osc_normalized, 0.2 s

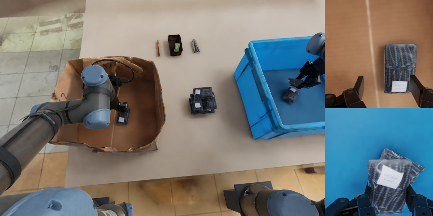R 519 -689 79, -13 19 -97, -95 27 17, 45. L 441 234 63, -1 0 -100, -18 -98 0, 65. Camera 119 55 835, 39 -5 -92, -9 -100 2

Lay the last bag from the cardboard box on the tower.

[0.000, 0.000, 0.000, 0.000, 0.000, 0.000, 0.87, -0.003, -0.028, 0.003, 0.000, 0.000, 0.000, -0.47]
